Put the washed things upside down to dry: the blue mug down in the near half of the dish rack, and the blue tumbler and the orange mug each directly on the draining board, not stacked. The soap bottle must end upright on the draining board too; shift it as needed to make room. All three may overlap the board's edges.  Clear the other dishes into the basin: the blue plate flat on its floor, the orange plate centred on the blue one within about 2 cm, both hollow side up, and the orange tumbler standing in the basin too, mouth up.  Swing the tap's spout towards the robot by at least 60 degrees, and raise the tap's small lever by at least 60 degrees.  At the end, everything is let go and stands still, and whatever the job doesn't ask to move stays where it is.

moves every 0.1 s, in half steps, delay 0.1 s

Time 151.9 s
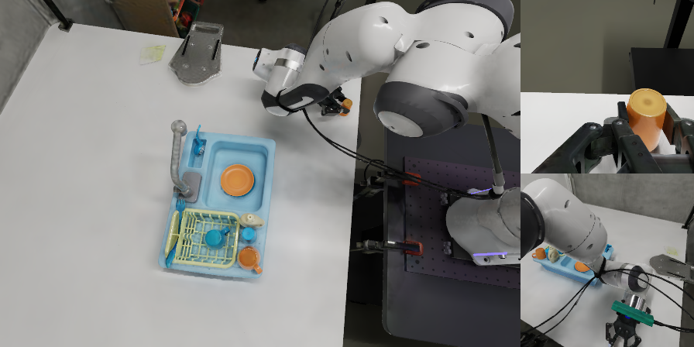C572 R578698378587547485483501401036e569580320

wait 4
R498484500502502500490
R498466501504502499490
R489456501518510501490
R482448498531516502490
R475452494539524502490
R471458491545528503490
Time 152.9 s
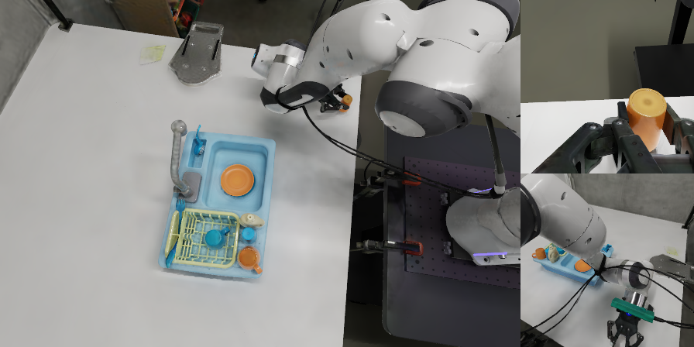C572 R577693380587548488479513403036e569577318

R470468488547532503490
R470474488547532503490
R472478489546534505490
R471480491546534505490
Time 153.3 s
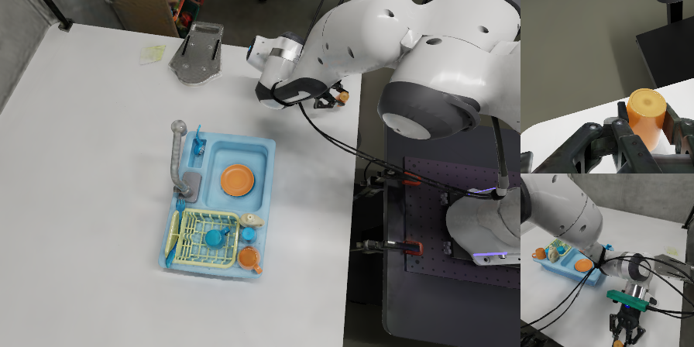C572 R572689380585551488466536413036e568574315

R471482491546534505490
R469482490546534505490
R468484490546536505490
R468486490546536505490
